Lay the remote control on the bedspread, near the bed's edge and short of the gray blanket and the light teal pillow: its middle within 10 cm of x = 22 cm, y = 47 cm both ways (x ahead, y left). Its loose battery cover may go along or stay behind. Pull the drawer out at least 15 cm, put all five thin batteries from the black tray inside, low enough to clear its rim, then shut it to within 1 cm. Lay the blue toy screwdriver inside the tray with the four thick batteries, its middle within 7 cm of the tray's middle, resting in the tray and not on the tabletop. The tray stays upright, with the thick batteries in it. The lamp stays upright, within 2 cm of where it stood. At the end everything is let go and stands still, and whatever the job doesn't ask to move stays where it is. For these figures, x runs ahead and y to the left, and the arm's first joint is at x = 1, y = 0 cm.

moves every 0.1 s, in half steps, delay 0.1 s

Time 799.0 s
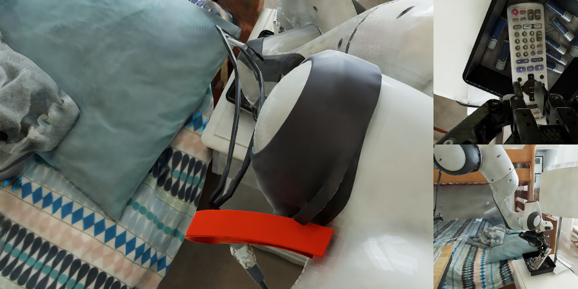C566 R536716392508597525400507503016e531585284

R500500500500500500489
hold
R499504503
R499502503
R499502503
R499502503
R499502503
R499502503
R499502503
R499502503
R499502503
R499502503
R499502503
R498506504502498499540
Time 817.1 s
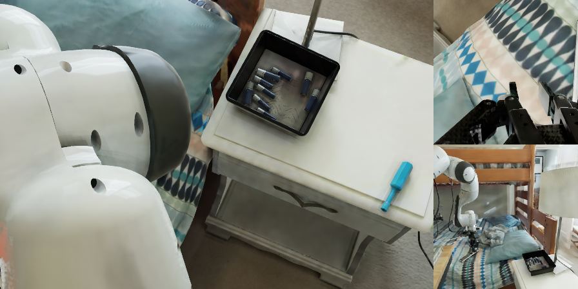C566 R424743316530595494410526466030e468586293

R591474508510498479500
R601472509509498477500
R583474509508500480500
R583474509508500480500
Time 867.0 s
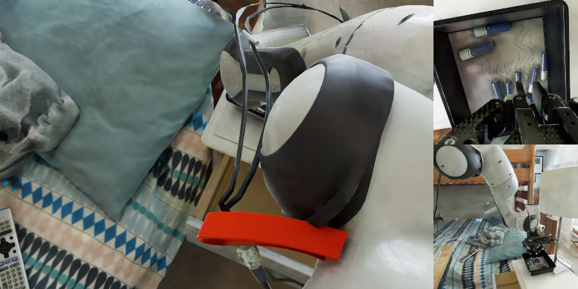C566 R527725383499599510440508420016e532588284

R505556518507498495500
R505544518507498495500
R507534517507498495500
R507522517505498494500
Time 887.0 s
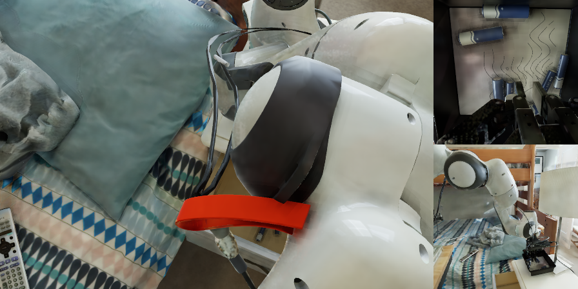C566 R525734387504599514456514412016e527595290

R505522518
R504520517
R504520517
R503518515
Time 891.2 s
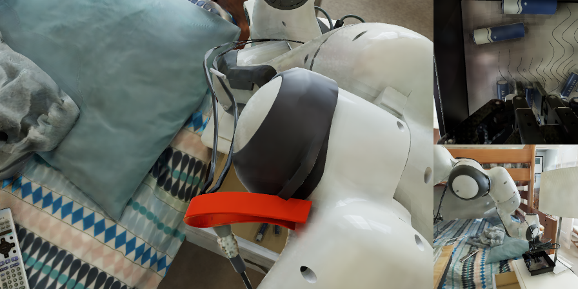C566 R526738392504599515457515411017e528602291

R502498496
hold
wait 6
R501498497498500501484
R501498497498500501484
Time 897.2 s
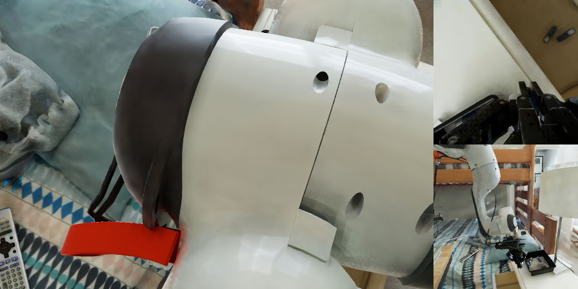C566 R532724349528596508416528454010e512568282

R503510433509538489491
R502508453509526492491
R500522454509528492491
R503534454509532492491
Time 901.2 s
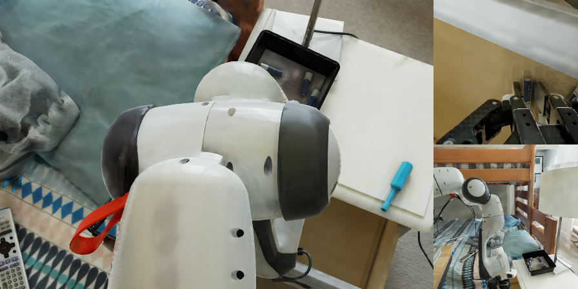C566 R536782326544590495411544508022e499617301

R494506502
R493504500
R493504497
R493504497
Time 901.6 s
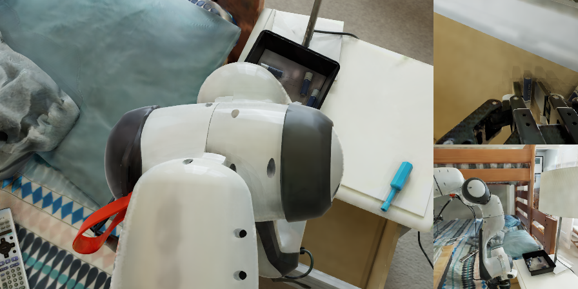C566 R536783327543590496410544507022e500618301

R495504496
R495504496
R495504496
R495504496
R495504496
R495466496
R495428496
R497382495
R503338493
R507352488497502495478
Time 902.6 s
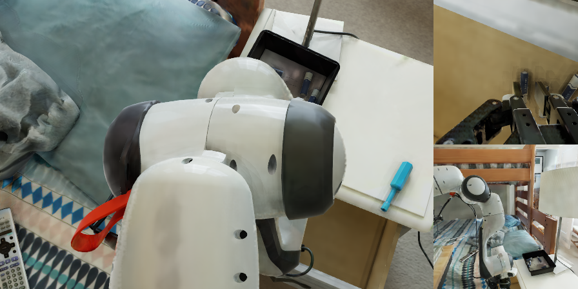C566 R535779328541591497409541507022e500614301

R503336483497496495478
R502328474494490495481
R502360472494492495491
R501348473491486494500
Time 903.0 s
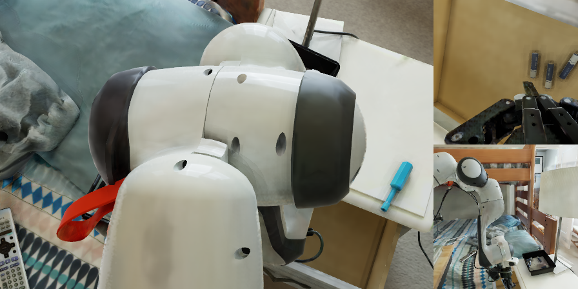C566 R535762331541591499409541504000e500598299

R499336474491480494500
R494324492489472495500
R498354487491480494500
R493352497490478492500
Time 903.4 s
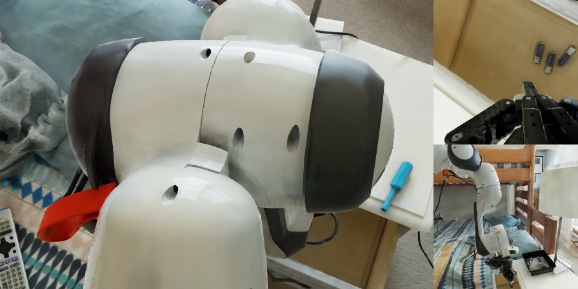C566 R534745334540592502409540491000e500583294

R485376510489474502500
R479388529491468511500
R480410542491468516500
R484428547492468517500
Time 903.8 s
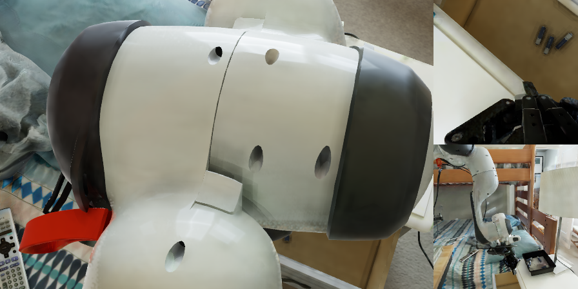C566 R530730342536593507410536475000e502571287

R485446539493474514500
R482458548496474515500
R479466558496472515500
R478470561496474515500
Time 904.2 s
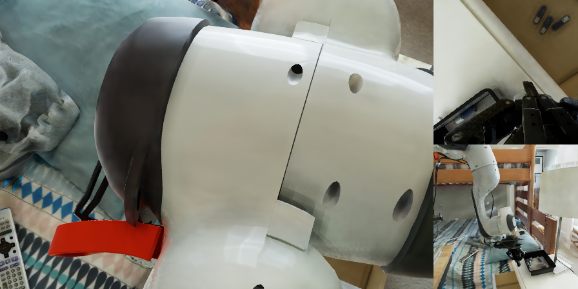C566 R528724352525596511412527460000e510568283

R480476567494474516500
R480482567493474514500
R480488562492474513500
R484496540492480510500
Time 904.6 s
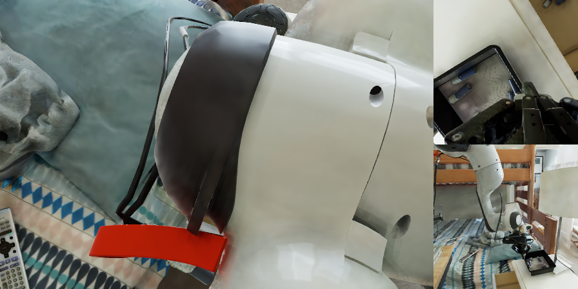C566 R525720363515598515417521449000e517570282

R484500530491484508500
R484502523490486507500
R484500518490486507500
R484498516490488507500
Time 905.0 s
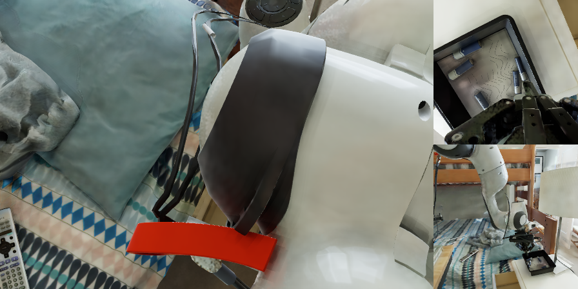C566 R523718373508598517422517440000e523574282

R484498508490490507500
R485500503489492505500
R486500500489492505500
R486500497489494502500
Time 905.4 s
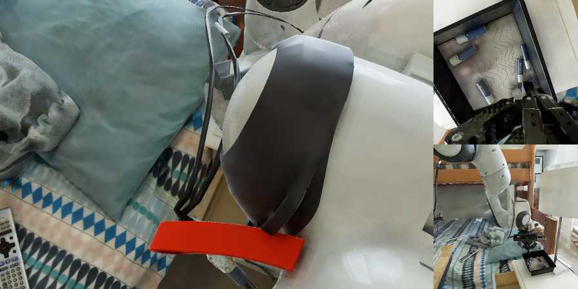C566 R522718378504598517424514436000e526577282

R486500497489494502500
R484500494489494502500
R485500489489496502500
R486500483489496502500
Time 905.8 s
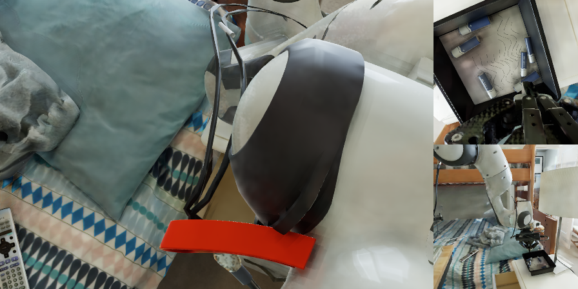C566 R521718381502598517426513434000e527579283

R488502479488498501500
R489502476488498501500
R488500475490498500500
R488500475490498500500
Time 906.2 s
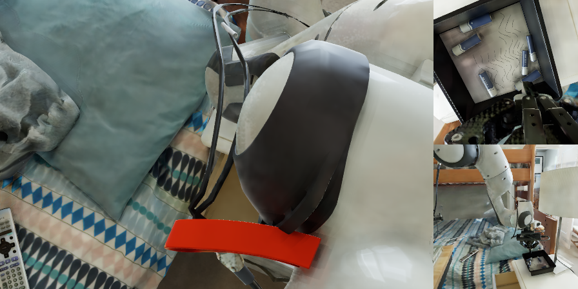C566 R521718381501599517426512433000e528580283

R488498479493500500500
R492498481
R495496486
R498496489
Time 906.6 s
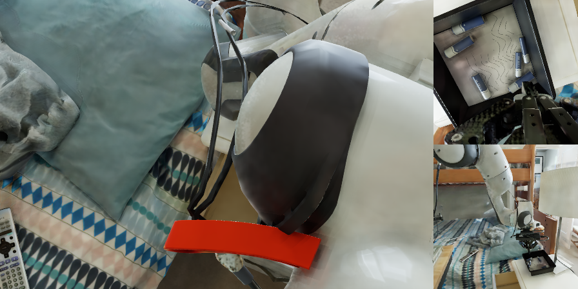C566 R520718380501599514426510433000e528579283

R499494491
R501492494
R502492496
R503494498
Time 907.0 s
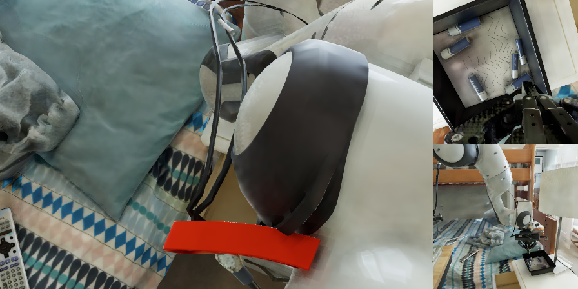C566 R519719379500599513427509433000e527579283

R503496498
hold
hold
hold
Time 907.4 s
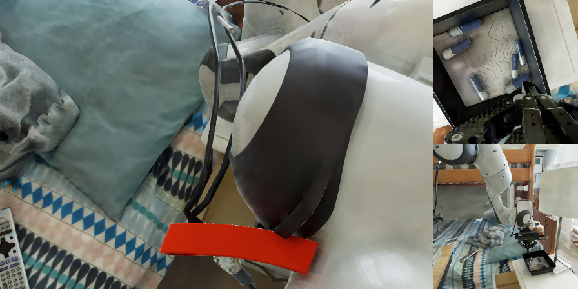C566 R520717378501599513427510433000e527578282

hold
R498502504
R498502504
R499500503
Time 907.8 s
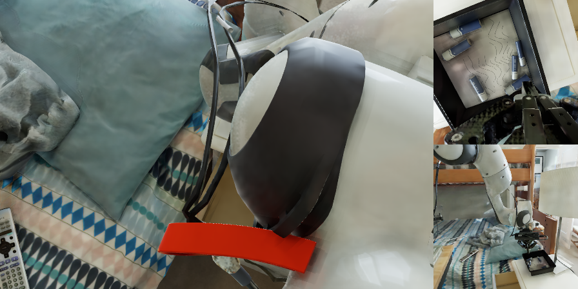C566 R520718378501599513427510432000e527578282

R501500504
R501500504
R501500504
R503530512
R504554519500498500500
R502570525
R499580527
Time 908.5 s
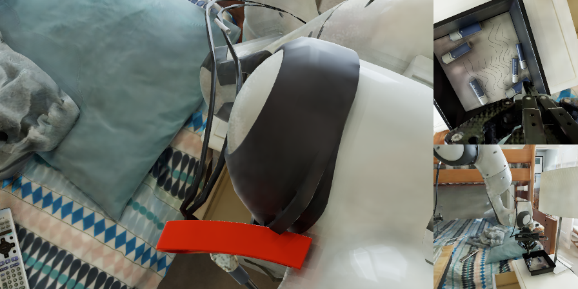C566 R520720378502599512427510433000e527579283

R498580526
R500572524
R501556523
R500546522
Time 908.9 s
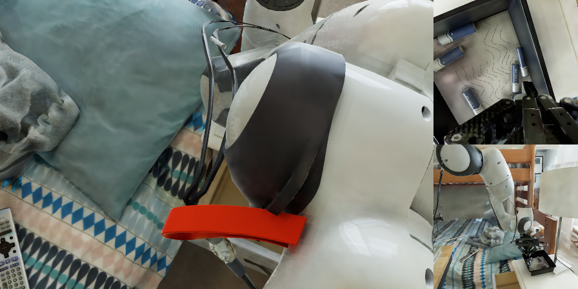C566 R520728378501599511426508433000e526586287

R499540520
R501536519
R500536517
R500536517
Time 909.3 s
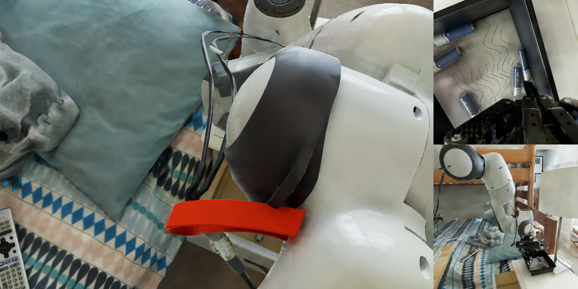C566 R520732379501599511427508433000e527589288

R499536516
R499534516
R499530516
R500528514
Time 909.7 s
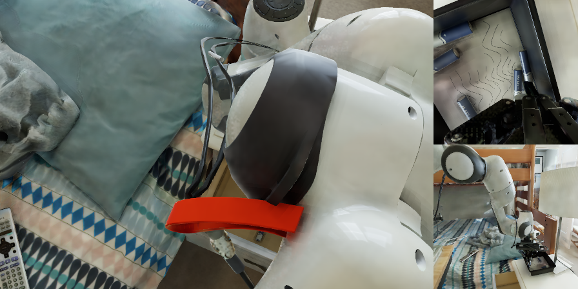C566 R520734379501599511427508432000e526590289

R500524514
R500522514
R499520513
R499518513
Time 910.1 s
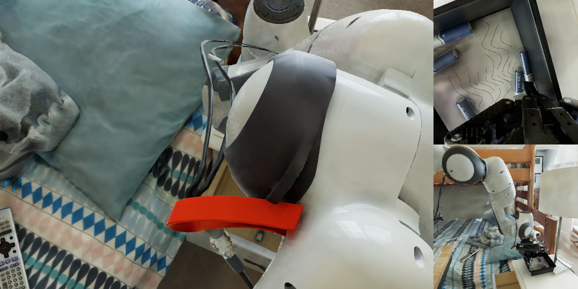C566 R520735379501599511427508432000e527592289

R499518513
R499518513
R498518511
R498514508
R499508506
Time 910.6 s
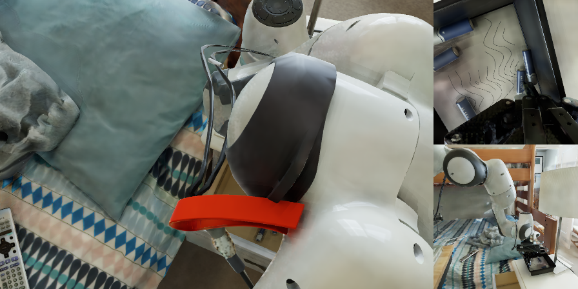C566 R520737380501599512427509432000e527593289

hold
hold
hold
hold
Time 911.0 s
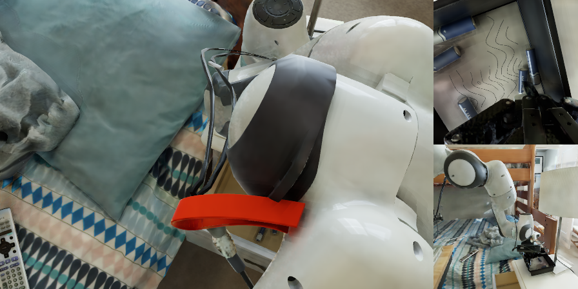C566 R520738381502599513427510432000e527594290

hold
R501500502
R506498505
R511498509
R513498513
R516498513
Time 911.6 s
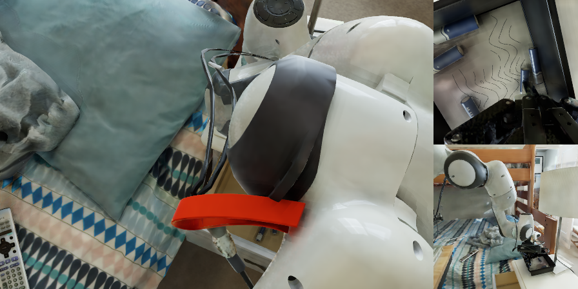C566 R521737382502599513427510432000e527595290

R518498512
R520498511
R518500509
R519500506495498503500
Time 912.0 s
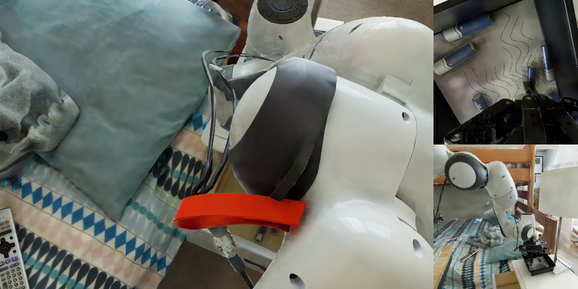C566 R523737385502599515427512433000e527596290

R519498506495498503500
R514496503495496503500
R509494499495496503500
R505494497492496503500
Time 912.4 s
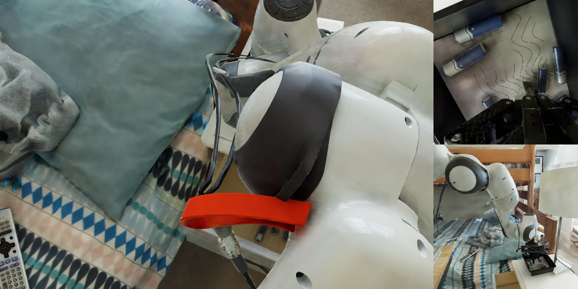C566 R525738387503599515426512433000e528598290

R503494493492496503500
R502486492494498502500
R502480492495498503500
R502460489
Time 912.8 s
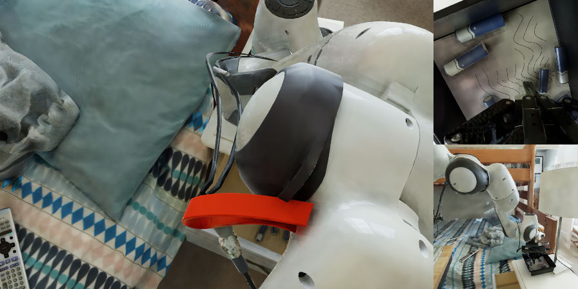C566 R525738387502599515427512433000e528598290

R501442484495498503500
R492416467494496502516
R478394447493496500516
R478410443493496500513
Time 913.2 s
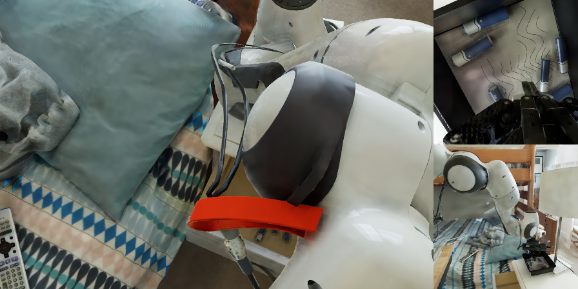C566 R525732389501599516426511433008e529596289

R485434442492498498500
R494460448492500498500
R498476455493502500500
R501484463493502500500
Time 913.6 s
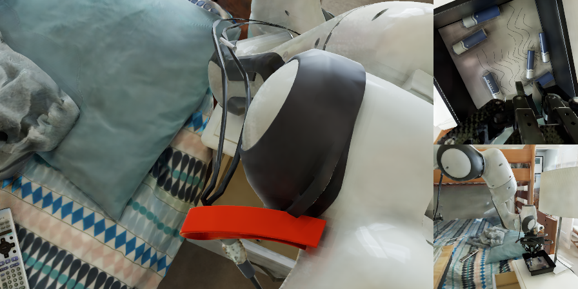C566 R522725386501599515428511432016e529588286

R502484467494502499500
R502484474
R500486483
R500490490
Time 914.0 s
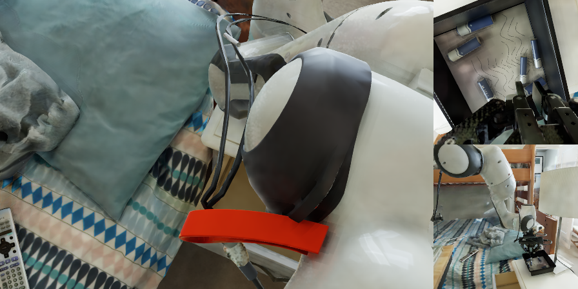C566 R523724382501599513427510432016e529585285

R499496496
hold
R499504503
R501506504
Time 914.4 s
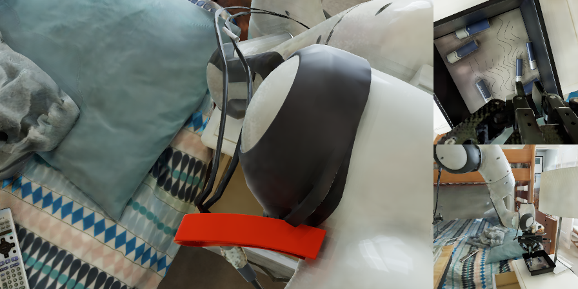C566 R522722381501599512427509432016e529584284

R502504506
R502504506
R502504506
R500504507
R500504507
R500504507
R497526517
R494546526
R492548527
R491556523
R494556519
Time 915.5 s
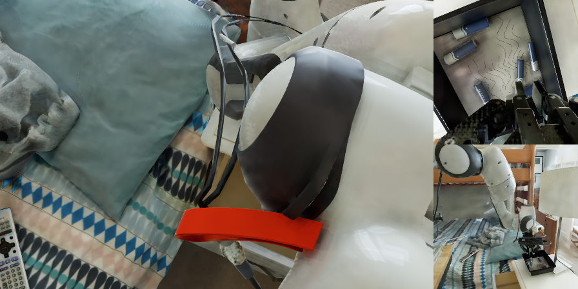C566 R522726382501599512427509432016e528587286

R499552516
R501544516
R501538516
R500526517
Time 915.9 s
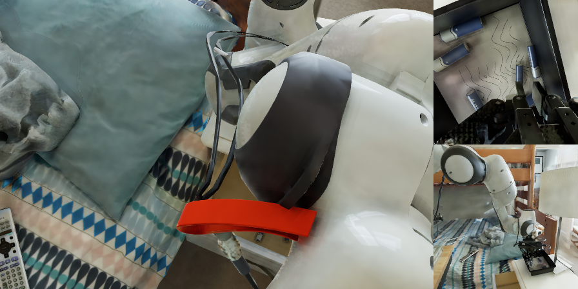C566 R521733382501599510427507432016e528592288

R500522517
R500520517
R500520517
R500522517
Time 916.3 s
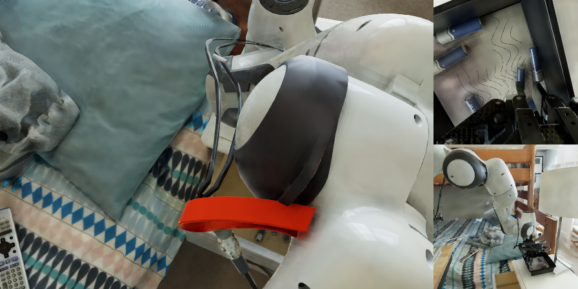C566 R522735382501599510427507432016e528594289

R499522516
R499520516
R499518516
R499516516
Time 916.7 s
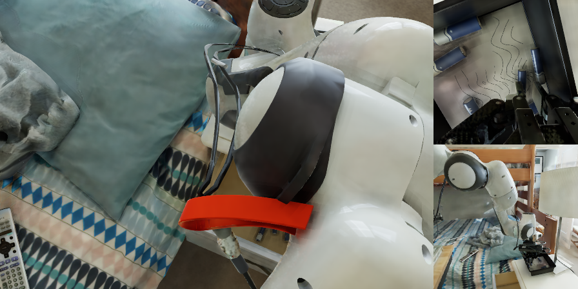C566 R522737382501599510427507432016e528596290

R500514514
R499512513
R499510513
R499508513
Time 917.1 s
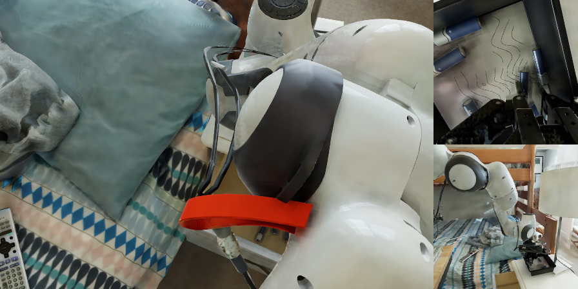C566 R522738382501599510427507432016e528597290

R499506513
R499506513
R498506511
R498506508
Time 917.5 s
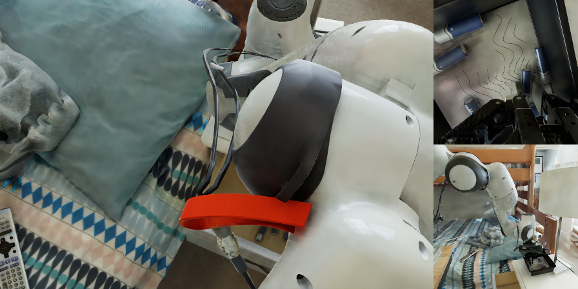C566 R522738383501599511427509432016e528597290

R499504506
hold
hold
hold
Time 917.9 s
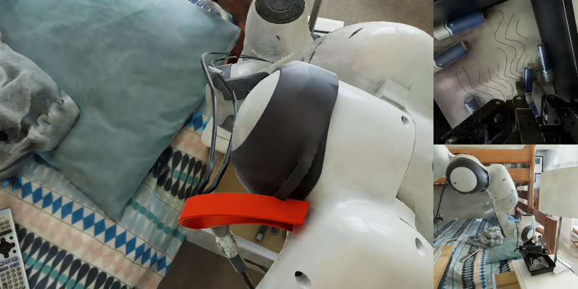C566 R521739384501599513427510432016e528598290

hold
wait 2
R501500497498500501484
R501500497498500501484
R501500497498500501487
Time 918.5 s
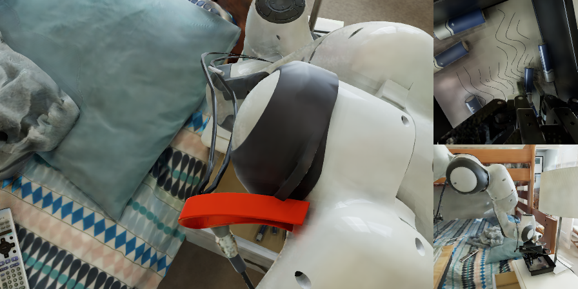C566 R521739384501599513427510432012e528598290

R501500497498500501491
R501500497498500501491
R501500497498500501491
R499496496
R499492496
R500482493
R499474491
R498454487
R498434482
R496410473
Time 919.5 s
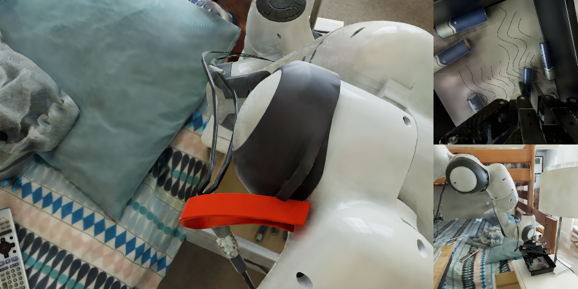C566 R521738385501599514427510432010e528597290

R497394463
R497396463
R497402463
R495432465
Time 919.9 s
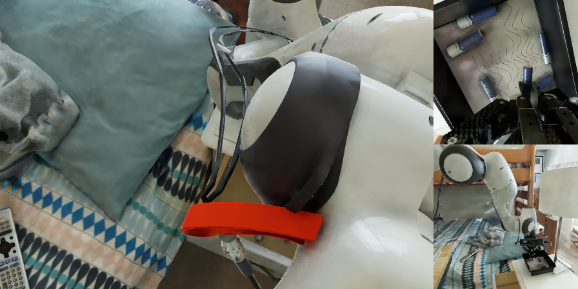C566 R522726386501599515427511433010e529590287

R494456466
R492476467
R491486470
R494486473
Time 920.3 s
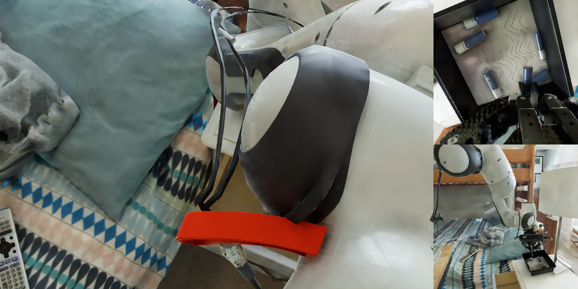C566 R522721385502599514427511433010e529585285

R495484475
R497484478
R499486484
R499490491
